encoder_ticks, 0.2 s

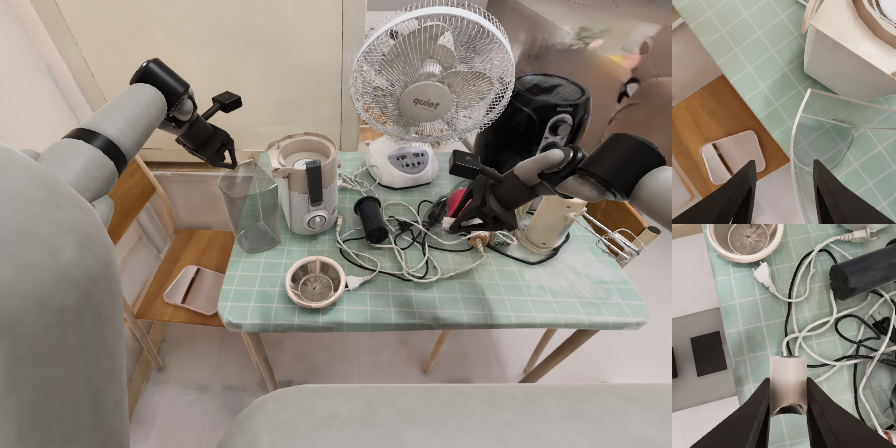R joints -11 66 -10 -133 16 42 -62, 477 -160 206, 14 56 -82, 97 -24 0, 21. L joints -46 34 -24 -70 5 53 -55, 662 292 210, 36 -27 -89, -61 -79 0, 35. Torso joints 696. Base. Camera 63 59 632, 70 0 -72, -1 -100 0
1924,2796,1930,532,2228,2523,1342,21,1524,2431,1775,1255,2104,2646,1424,35,696,0,0,2048

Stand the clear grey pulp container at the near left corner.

1924,2796,1930,532,2228,2523,1342,0,1514,2396,1766,1295,2079,2629,1414,36,696,0,0,2048
